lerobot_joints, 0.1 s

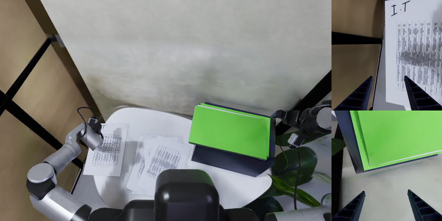R joints -70 -106 49 -76 -119 76 102, 436 -470 438, 40 21 -89, 21 93 31, 69. L joints -61 78 -70 -90 62 63 55, 450 442 148, 31 28 -91, -5 -95 -31, 54. Camera -12 19 1306, 50 0 -87, 0 -100 -1
{"right_j1.pos": -69.9, "right_j2.pos": -105.5, "right_j3.pos": 48.6, "right_j4.pos": -76.1, "right_j5.pos": -118.6, "right_j6.pos": 75.9, "right_j7.pos": 102.3, "right_grip.pos": 66, "left_j1.pos": -60.6, "left_j2.pos": 77.6, "left_j3.pos": -69.7, "left_j4.pos": -89.7, "left_j5.pos": 61.8, "left_j6.pos": 63.1, "left_j7.pos": 55.1, "left_grip.pos": 52}

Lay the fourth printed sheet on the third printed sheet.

{"done": true}
